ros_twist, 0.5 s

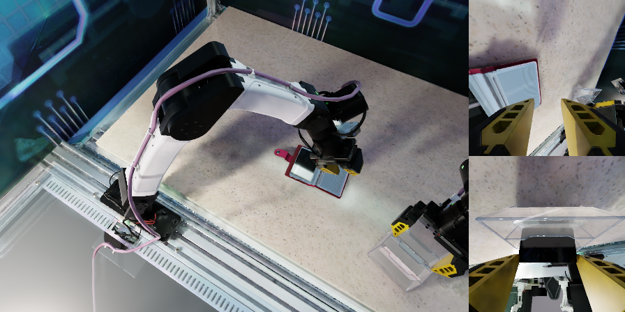R 222 -258 76, -41 13 -90, -34 -94 2, 84. L 329 -70 52, 3 -62 -79, 5 -78 62, 41. Camera -83 -10 705, 41 25 -87, 52 -85 0

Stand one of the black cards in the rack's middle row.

right_twist: {linear: {x: 0.000, y: 0.000, z: 0.000}, angular: {x: 0.00, y: 0.00, z: 0.00}}
right_gripper: {position: 0.096}
left_twist: {linear: {x: -0.008, y: 0.044, z: 0.019}, angular: {x: -0.03, y: -0.01, z: 0.00}}
left_gripper: {position: 0.034}
